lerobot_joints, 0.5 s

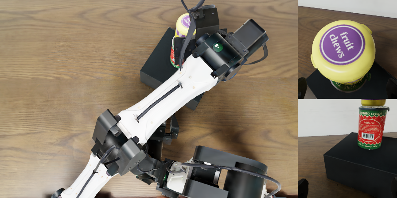R joints 71 116 35 65 77 15, 269 16 126, 99 -12 -6, -12 -99 2, 89. L joints -52 132 138 -73 -44 -53, 414 -76 250, 73 22 -65, 23 -97 -7, 85. Camera 22 39 913, 33 0 -94, -1 -100 0
{"right_j1.pos": 71.3, "right_j2.pos": 115.5, "right_j3.pos": 34.9, "right_j4.pos": 65.2, "right_j5.pos": 77.2, "right_j6.pos": 15.3, "right_grip.pos": 99, "left_j1.pos": -51.9, "left_j2.pos": 131.8, "left_j3.pos": 138.1, "left_j4.pos": -73.3, "left_j5.pos": -44.4, "left_j6.pos": -52.7, "left_grip.pos": 94}

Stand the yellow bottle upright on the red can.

{"right_j1.pos": 71.3, "right_j2.pos": 115.5, "right_j3.pos": 34.9, "right_j4.pos": 65.2, "right_j5.pos": 77.2, "right_j6.pos": 15.3, "right_grip.pos": 100, "left_j1.pos": -56.5, "left_j2.pos": 128.4, "left_j3.pos": 146.5, "left_j4.pos": -82.0, "left_j5.pos": -46.9, "left_j6.pos": -60.1, "left_grip.pos": 93}
